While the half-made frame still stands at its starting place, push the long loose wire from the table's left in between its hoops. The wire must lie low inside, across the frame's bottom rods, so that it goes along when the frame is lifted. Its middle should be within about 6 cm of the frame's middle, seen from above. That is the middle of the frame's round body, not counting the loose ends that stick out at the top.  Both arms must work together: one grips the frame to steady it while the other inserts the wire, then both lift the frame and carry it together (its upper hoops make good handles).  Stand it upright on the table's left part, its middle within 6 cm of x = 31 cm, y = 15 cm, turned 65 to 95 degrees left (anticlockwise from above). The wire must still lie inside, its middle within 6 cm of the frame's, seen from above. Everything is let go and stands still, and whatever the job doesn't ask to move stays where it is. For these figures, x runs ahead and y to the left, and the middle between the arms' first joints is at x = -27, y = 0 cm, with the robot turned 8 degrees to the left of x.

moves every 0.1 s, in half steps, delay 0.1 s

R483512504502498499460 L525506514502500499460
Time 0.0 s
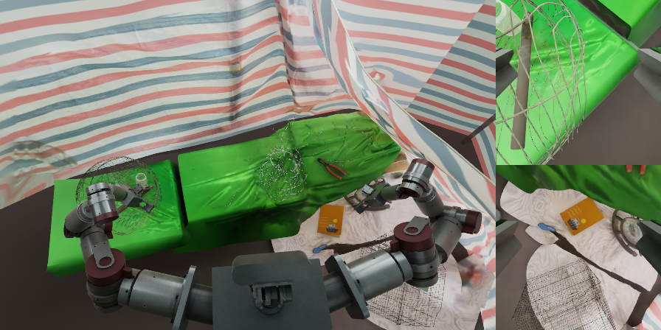C563 R616785354494596528568483571082e667742322 L390771349501596528580516442082e351734311

R474526508501496494460 L545516525502500496460
R456540514504490492460 L575526540504502492460e519498516
R442548519506488491473e458516534 L592534550506500491477e528502522
R428552519505486489487e444518545 L599544553506500491492
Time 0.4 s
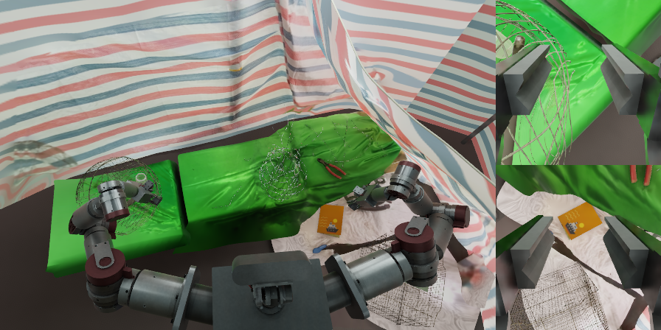C563 R610789356496595530565480573040e662745325 L399774355505595531580514442039e354734313

R421550527508484487495 L606552550505502489500
R412542525511482487500 L606562543505502489500
R409536523510480486500 L604570539507502490500
R404524524510478486500 L599580533507502490500
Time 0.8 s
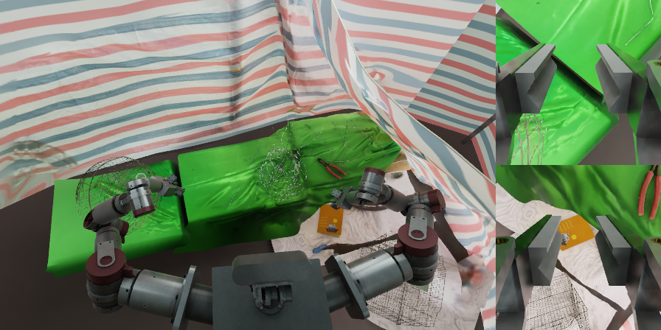C563 R592800361500593536552469580027e644750335 L424784368514591538581511443031e364741317

R401512523511478485500 L595584526506500488500
R402500521512476482500 L592594519506500488500
R401488519512474482500 L590600512506502488500
R402474518513474481500e380490514 L587602509506502488500
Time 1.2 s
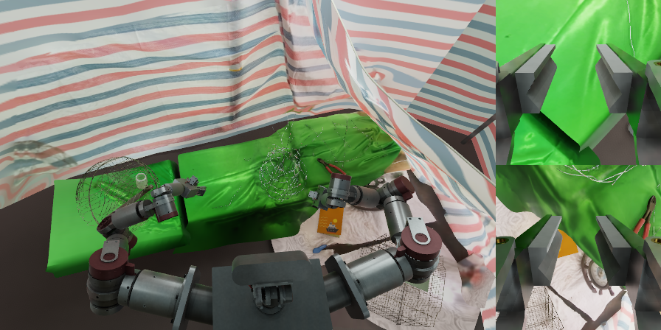C563 R571802365504590544533458584027e621751342 L444800376523587545582508443031e372751314

R405466518513474481500e385488503 L585600509506500488500
R404464514512474482500 L587604509505500489500
R407462514513476484500 L587604509505502489500
R419464513513478484500 L582596508506502488500
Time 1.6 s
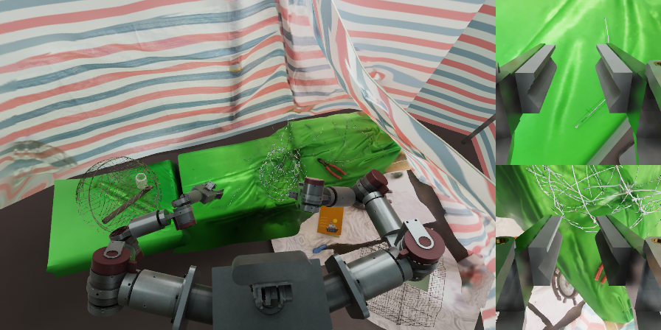C563 R551795369507584553508446584027e599747343 L463819381530581550583504444031e380761307

R434472510511482487500 L575588508507500490500
R450480506506488491500 L557570501504500492500
R466488504504494492500e463508475 L542552497
R485496503 L519530496
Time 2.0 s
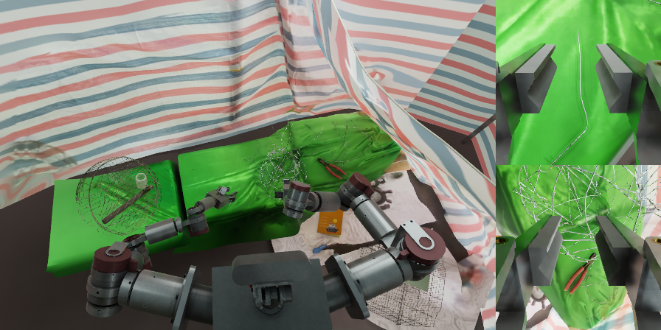C563 R538790371507580560492441580027e585746339 L477834384536576554583501444031e389767302

L505512494
R507502500 L498506494
R507502500 L497508495
R507504503 L497508495
R506502501 L497508495
L498506497
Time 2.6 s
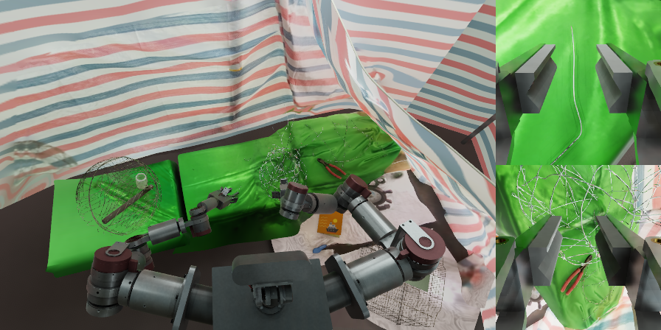C563 R536789371507579560491440580027e583747337 L478836384537576554582500443031e391767302

L499504498
hold
hold
hold
R501520519 L501516504502502499488
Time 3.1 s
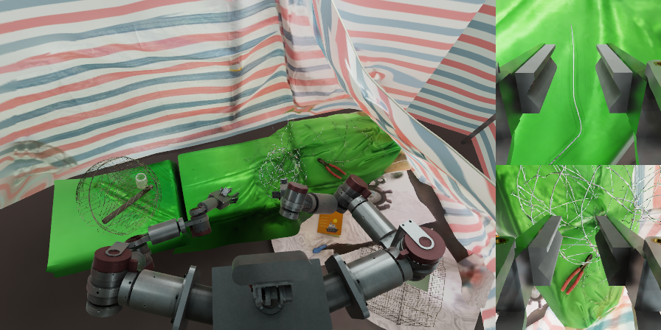C563 R536789371508580560491440580027e583747337 L478836383536576553582500443031e391767302

R502542538 L501534509502502499488
R508550543 L500544510502500499492
R510550542502502499500e521542475 L503546510
R507542534e514544468 L502538503
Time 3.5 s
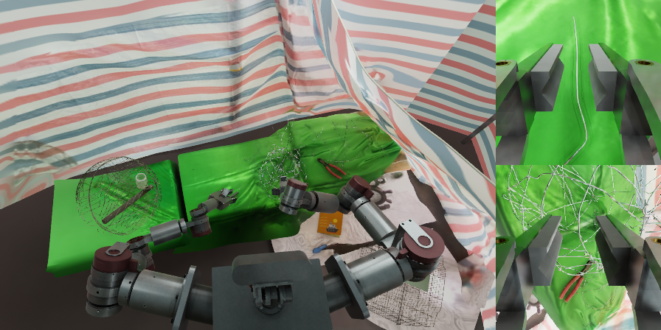C563 R537796377507580560492440580027e587750337 L478842385537575554582500443020e392768301

R507538520 L504526499
R504522509 L500514500
R502506503
hold
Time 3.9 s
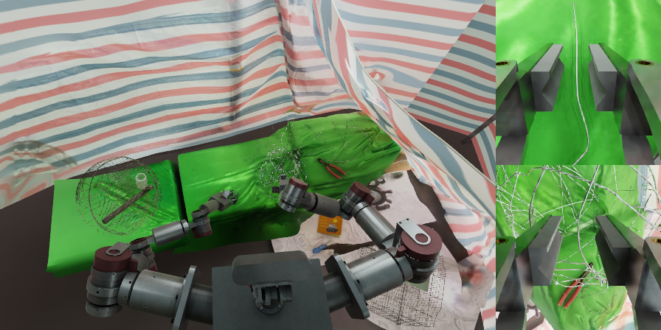C563 R538803383508579561492440579027e589756333 L479848386537575554582500443020e395769300

hold
L500506500
L500512500
L502510499
Re494518477 L502508499
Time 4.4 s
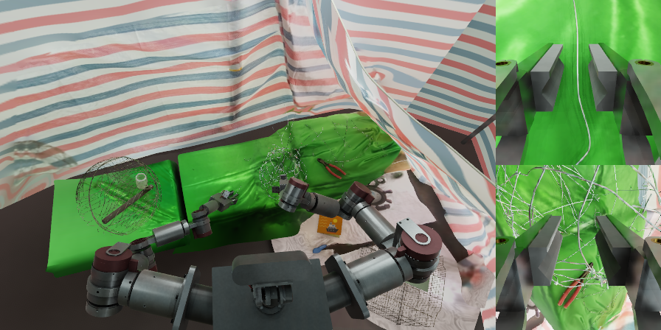C563 R538803383508579561492440579027e589756333 L478849386537575554582500443020e395769300

R500500500500500500474e494518477 L500504500500500500481
R499506496498502501474 L500502500500500500481
R500500500500500500486 L500506493497500500491
L499500496
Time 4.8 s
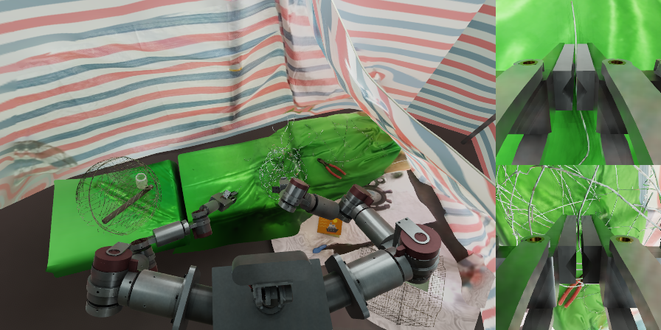C563 R538803383508579560492440580003e589757331 L479849386538575554582500443002e395769300

L496502498
hold
hold
L489488498500492500499
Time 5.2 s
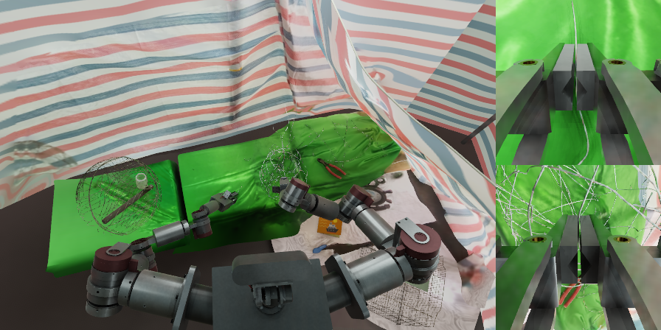C563 R538803383509579561492440579002e589758330 L480849385538575554582500443002e395769300

L479476495500484500499
L461480491500470500499
Re494512482 L450490489500460500499
Re495516479 L438498482500450503499
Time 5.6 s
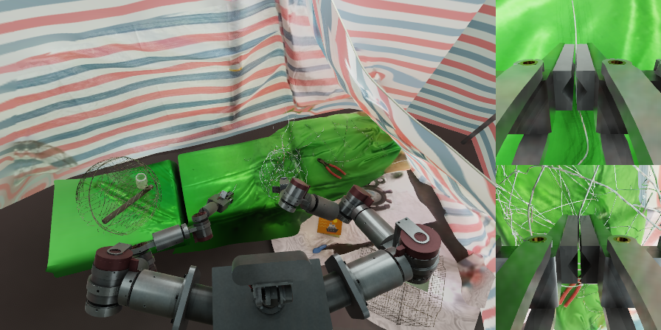C563 R538803383509579561492440579002e589758330 L472846385528575560591500458002e396772295

L430502481498442501499
L428500478500440500499
L425502477501438502499
L426502479501438502499
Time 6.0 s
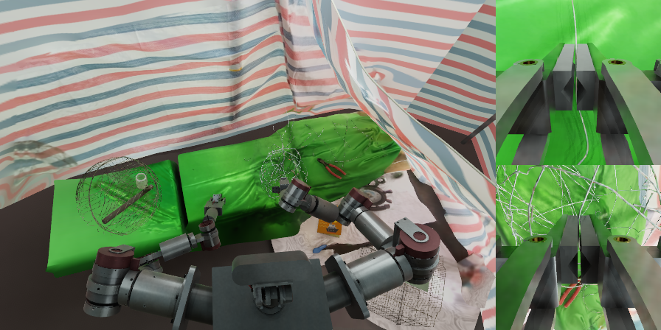C563 R538803383509579561492440580002e588760328 L457846381500575566600499501002e404775287

Re493512480 L427498480500438500499
Re492514479 L428496482498440501499e545486525
L432496484500442500499e542480539
L437496491501448502499
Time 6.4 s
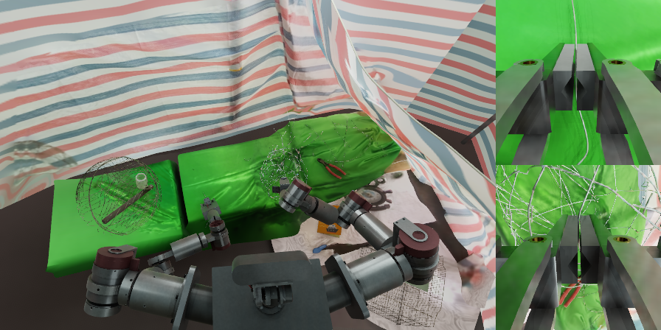C563 R538803383509579561492440579002e587761326 L440847376470576558589499546002e414774288

L450500491500456500499
L467510494500468500499
L478520496500480500499e515482528
Re496508488 L492512499500490500499e502490520
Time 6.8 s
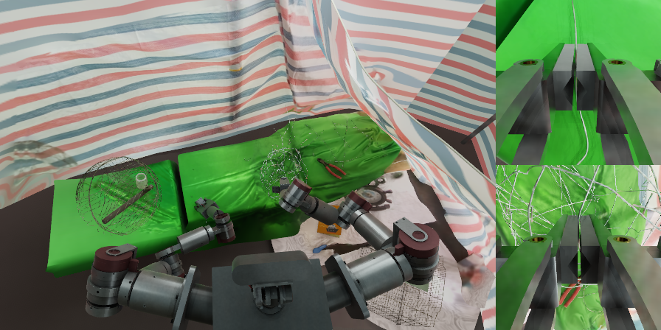C563 R538803383509579561492440579002e587761325 L430849375455576547571499570002e421771293

Re496506488 L495502503
hold
hold
hold
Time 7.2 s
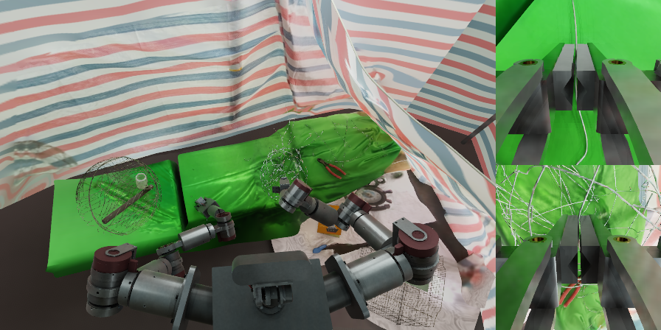C563 R538803383509579561492440579002e587762324 L429849375453575546570499572002e421769295

hold
hold
hold
hold
L500502497500500500516
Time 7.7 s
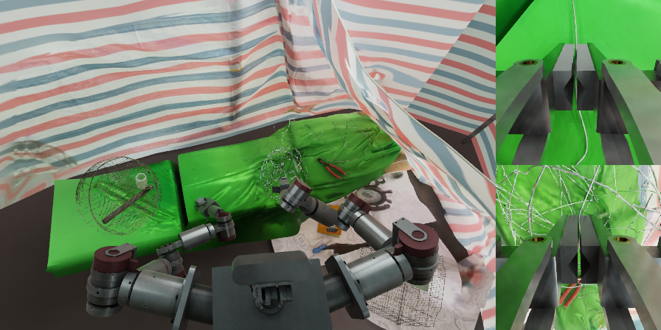C563 R538803383509579561492440579002e587762324 L429849375453575546570499572002e421769295

L500502497500500500516
L499502498499500498512
hold
hold
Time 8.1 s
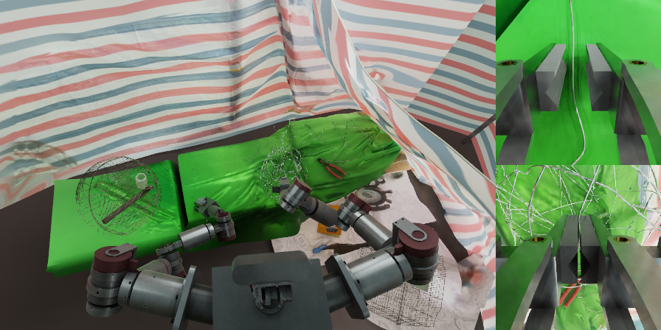C563 R538803383509579561492440579002e587762324 L430849375454576546570498571016e421769295

hold
hold
L503488490501508502500
L507474485502514503500
L511482470505524504500
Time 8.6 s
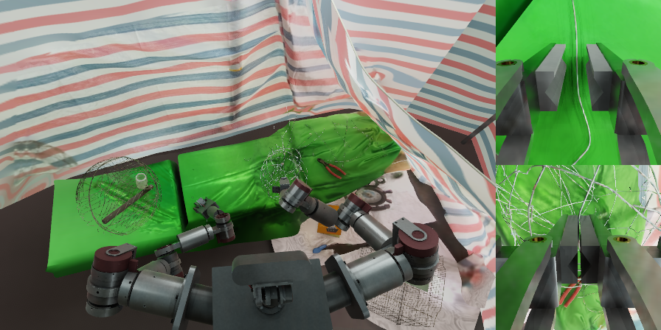C563 R538803383509579561492440579002e587762324 L430848374455576548572499569016e418771293

L517490458510536503500
L519502440511546505500e402528444
L521508433510554507500e391518447
L519510433511556509500
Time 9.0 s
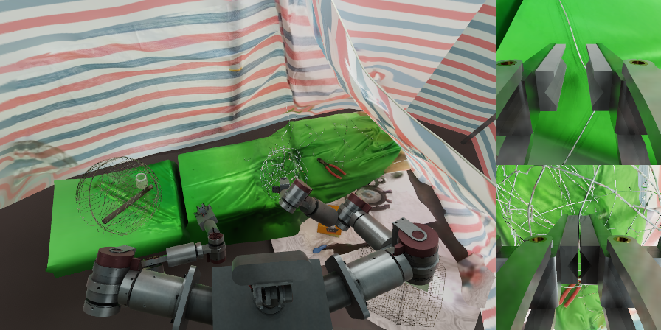C563 R538803383509579561492440579002e587762324 L436845365470570564589496545016e404776283

L520508435512554506500
L519514440509548506500
L513518449509540506500
L507518465506530505500
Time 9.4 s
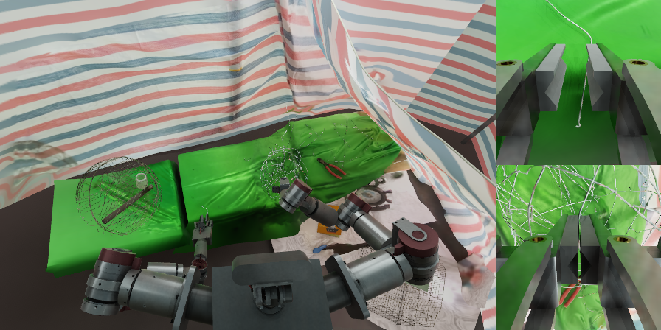C563 R538803383509579561492440579002e587762324 L441846354491564576599498513016e387776275

L506516474503522505500
L504508488503510500500
L499504496
hold
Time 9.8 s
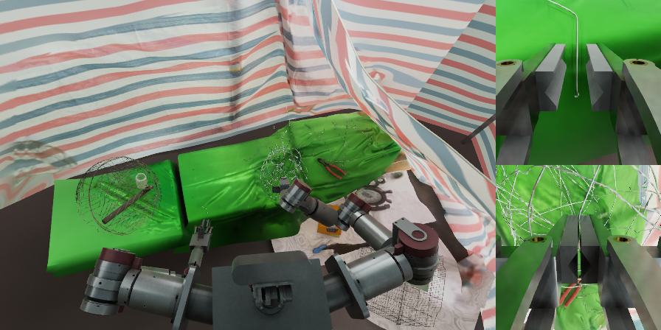C563 R538803383509579561492440579002e587762324 L443849349503561579600499497016e380775273

hold
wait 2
L502506499
L505514497
L503514498
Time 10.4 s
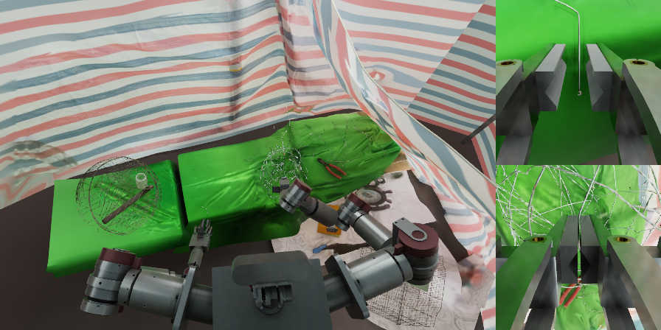C563 R538803383509579561492440579002e587762324 L442850349503561579600499497016e380775273

L503510498
L500504500500500500484
L500500500500500500484
L500500500500500500493
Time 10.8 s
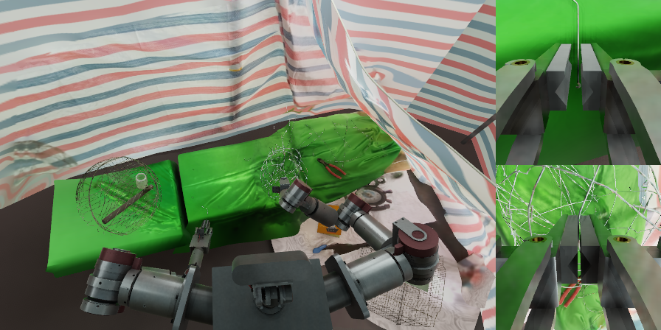C563 R538803383509579561492440579002e587762324 L442852348503561579600500497005e380775273

hold
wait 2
L500484500
L500466500
L506452505
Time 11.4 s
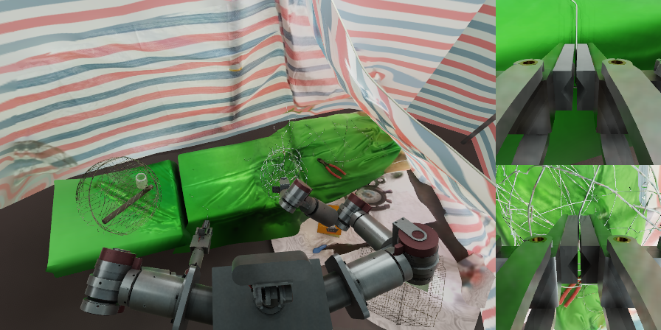C563 R538803383509579561492440579002e587762324 L443851348503561579600500496002e380775273

L510444510
L515452514
L516462516
L510480507
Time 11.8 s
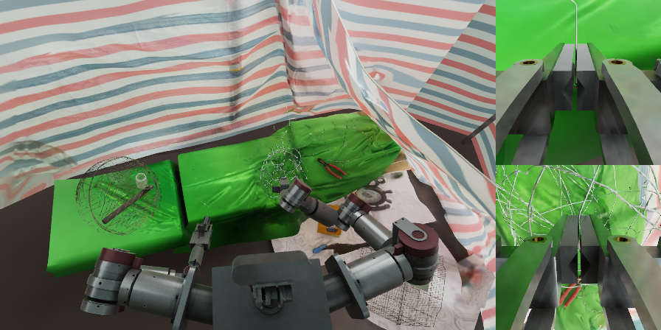C563 R538803383509579561492440579002e587762324 L445840350503562579600500496002e380775273

L504494502
hold
hold
L504500502500504500499
L507500503500506500499
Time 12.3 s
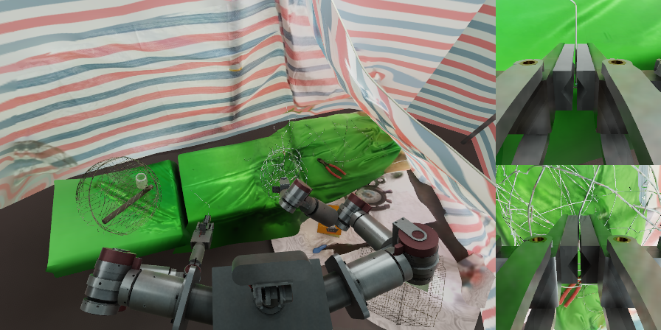C563 R538803383509579561492440579002e587762324 L446838351503561579600499496002e380774274

L516502506500516503499
L527502508500526503499
L535502512501536504499
L542502514501544504499
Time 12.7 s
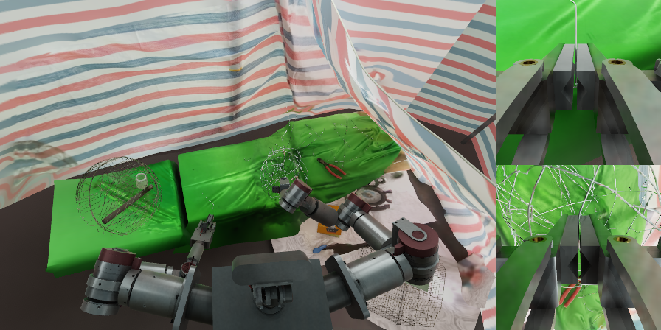C563 R538803383509579561492440579002e587762324 L451838352514562577598501482002e376772278

L546500516501548504499
L548500520502550506499
L549500521502552506499
L549500521501552504499
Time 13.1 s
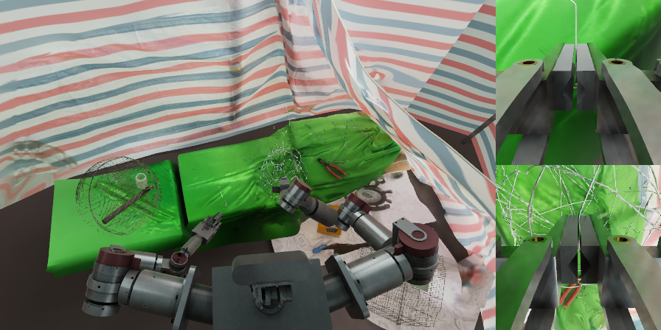C563 R538803383509579561492440579002e587762324 L463839354539563568585504447002e367765288

L551500523501550504499
L553498523502550506499
L558496527502550506499
L562496529501548504499
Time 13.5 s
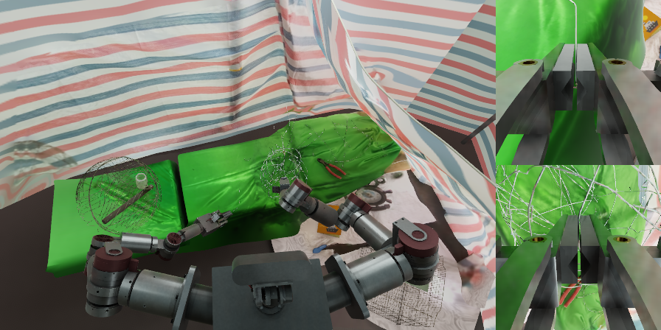C563 R538803383509579561492440579002e587762324 L474840356559565548559507419002e365756302

L569494535502540506499
L574494538502534506499
L576494544503522505499
L580494547505514507499
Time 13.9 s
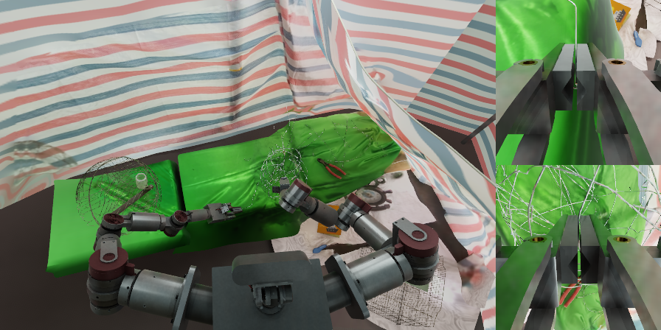C563 R538803383509579561492440579002e587762324 L487841363566568531534509407002e375748318

L576496544503504508499
L575494550503498505499
L571496552502494506499e597480527
L567500550500492507499
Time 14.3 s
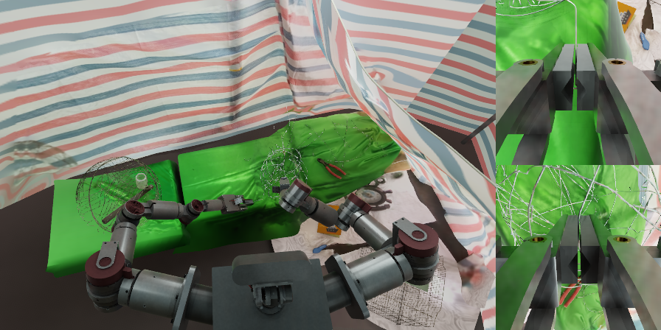C563 R538803383509579561492440579002e587762324 L502841372563571531532512406002e394743327

L560496546499492506499
L555496540501494504499
L538496527
L526498513501500502499
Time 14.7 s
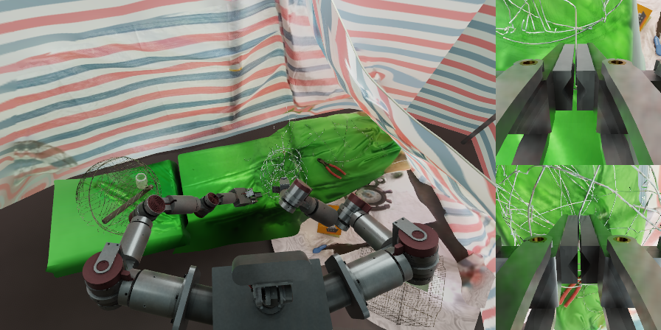C563 R538803383509579561492440579002e587762324 L511842381558574534537513408002e411739329

L511500505
L504498502
hold
hold
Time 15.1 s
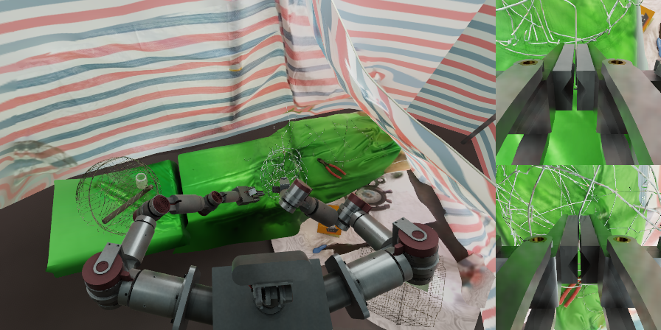C563 R538803383509579561492440579002e587762324 L514841383558574535538514408002e417738329

hold
L509506506498496501499
L518512512498492501499
L528514512500492503499
L531516512498492504499
L527510508498496501499
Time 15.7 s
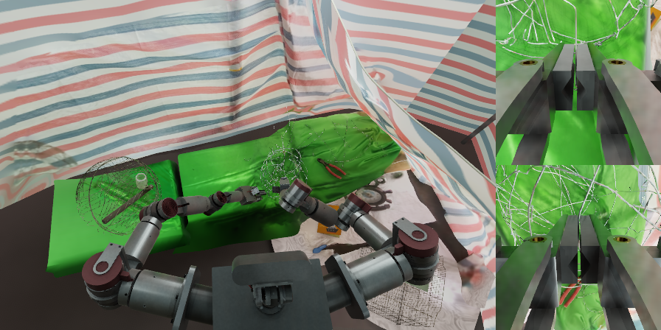C563 R538803383509579561492440579002e587762324 L517845385554575537543513411002e424738327

L523506508500496500499
L510508500498498501514
L507502495500502500510
L502500499500500500507
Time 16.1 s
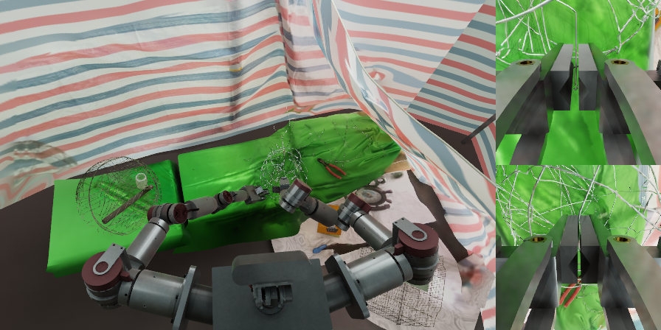C563 R538803383509579561492440579002e587762324 L521846387553576537545513411008e432739323

L500498503
hold
hold
L486494490
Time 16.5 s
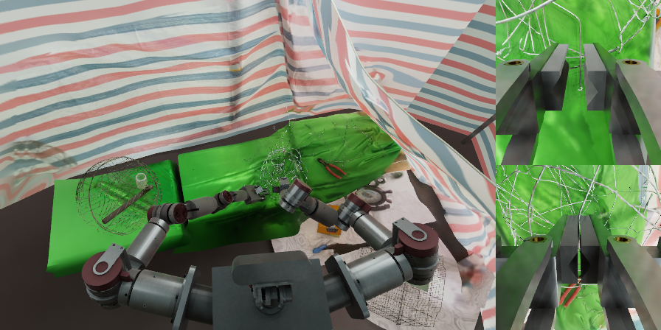C563 R538803383509579561492440579002e587762324 L521846387553576538545513412012e431739324

L471486479500502497500
L449464477499504496500
L437450473499504496500
L454424501500506493513
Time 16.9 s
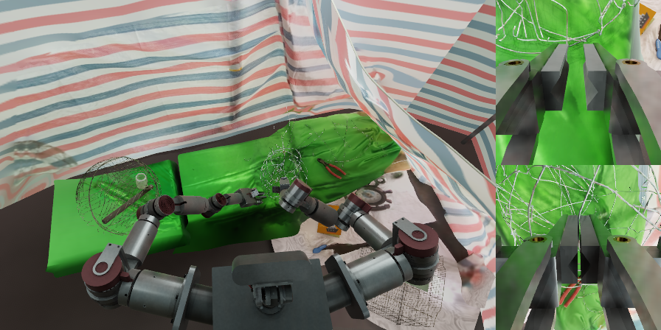C563 R538803383509579561492440579002e587762324 L515842380556575535542511410012e419735330

L478400531500510490513
L496388547500512490509
L505386553500512490500
L510392549501512492500
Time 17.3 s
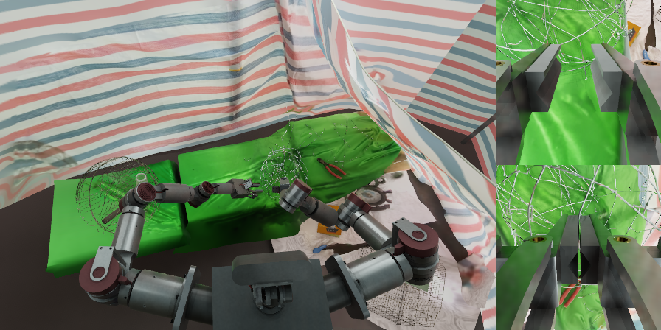C563 R538803383509579561492440579002e587762324 L511824383562572531536508407023e406724336

L508404543500510493500
L506428533501508494500
L505448524501506494500
L503474510e507478503
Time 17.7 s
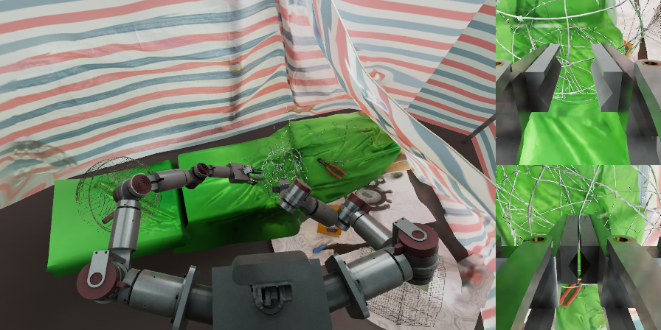C563 R538803383509579561492440579002e587762324 L513804392569568525529506404024e406712338

L500494503e508486501
hold
hold
hold
